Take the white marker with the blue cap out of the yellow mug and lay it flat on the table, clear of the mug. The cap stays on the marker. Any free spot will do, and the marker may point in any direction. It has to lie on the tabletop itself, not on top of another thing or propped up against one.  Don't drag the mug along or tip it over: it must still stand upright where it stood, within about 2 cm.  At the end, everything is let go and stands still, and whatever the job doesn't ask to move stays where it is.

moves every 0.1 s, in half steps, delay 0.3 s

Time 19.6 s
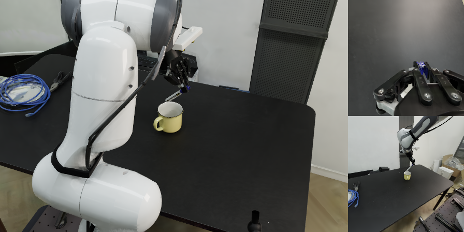C540 R512683495542587475450499413017e476574403

R502504507
R502504507
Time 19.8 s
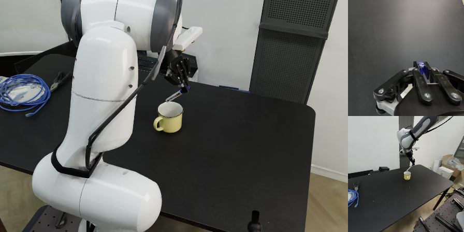C540 R513683495542587475450499413017e476574403

R502504507
R527506505505502507490
R551506504510502516490
R595516496518502531490
R627526486525500545490
R640550477532500553490
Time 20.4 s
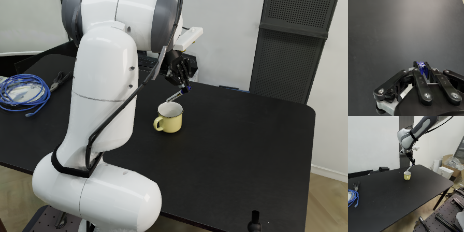C540 R514683495542588475450499413017e477574403

R637568471533500554490
R607598475533498554490
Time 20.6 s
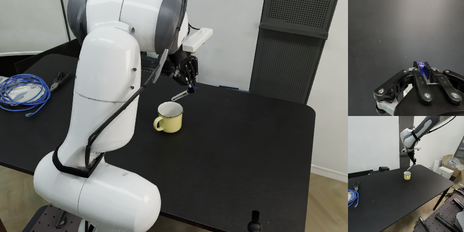C540 R521684496535591479449499414017e480574402

R580622486533498554490
R547646500535498555490
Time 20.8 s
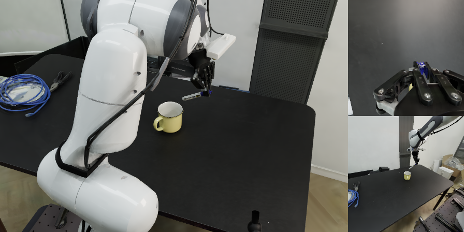C540 R534688494522596485449499414017e486575399

R528658510535498555490
R514646517529498543490
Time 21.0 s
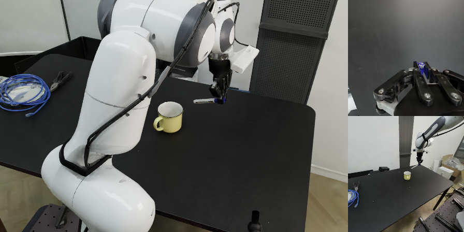C540 R544695491509599493448499414017e493577397

R508628525525498532490
R501598530517498520490
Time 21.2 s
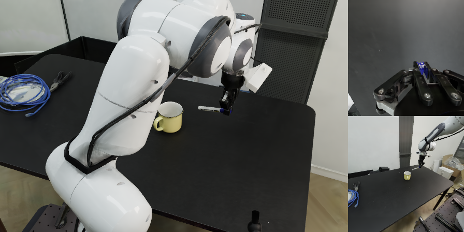C540 R548706488495600500449498414017e501581397

R497572531512498510490
R497544529509500505490
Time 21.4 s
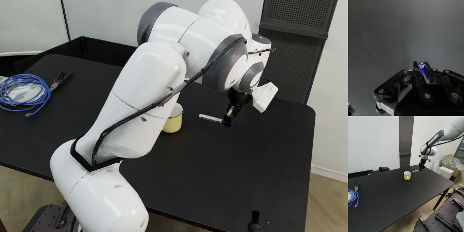C540 R550718487485599506449497414017e509587398

R497524526507500504490
R499508520506500502490
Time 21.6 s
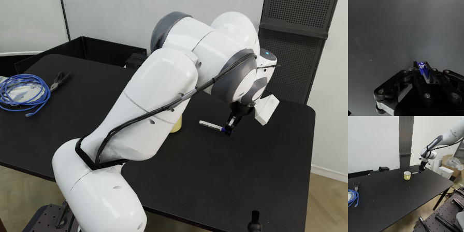C540 R550726487480598509449497414017e514593398

R501500517
R501496514
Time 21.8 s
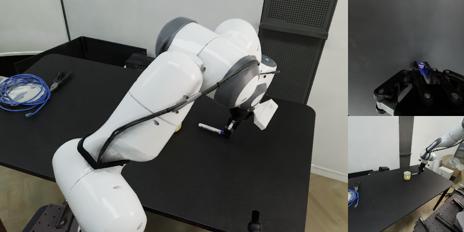C540 R550730489479597510449498414017e516596400

R500496513
R498498512
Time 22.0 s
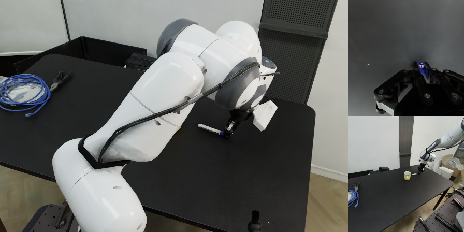C540 R550731489479597510449498414017e516597400

R498498512
R499498510
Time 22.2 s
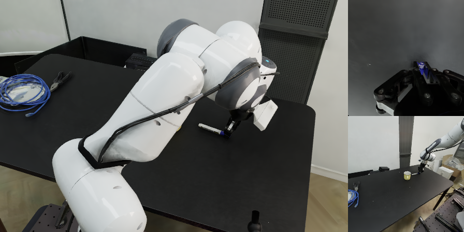C540 R550731489479597510449498414017e516597400

R499500507
R500502503
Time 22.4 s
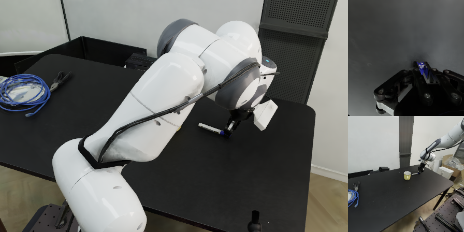C540 R550731490478597511449498414017e516597400

hold
hold
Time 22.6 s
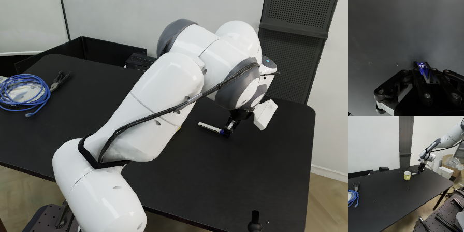C540 R550731491478597512449499414017e516597400

hold
R501500498500500500518
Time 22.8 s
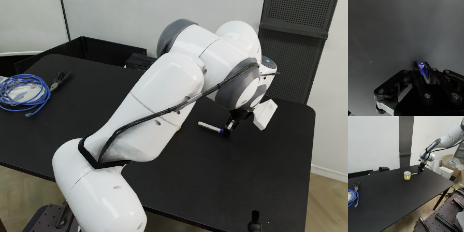C540 R550731491478597512450499414017e516597400

R501500498500500500518
R501500498498500499518
